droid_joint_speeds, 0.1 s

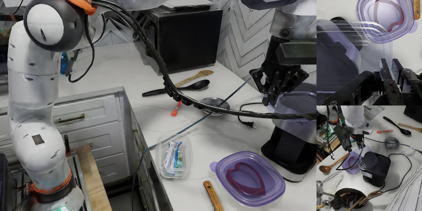R joints 13 17 -47 -78 14 91 -96, 575 -261 272, 1 1 -100, -89 45 0, 14. Camera 118 -554 592, 35 74 -58, 90 -44 -2

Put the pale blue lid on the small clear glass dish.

[-0.03, 0.10, 0.00, 0.12, -0.01, -0.08, 0.00, 1.00]
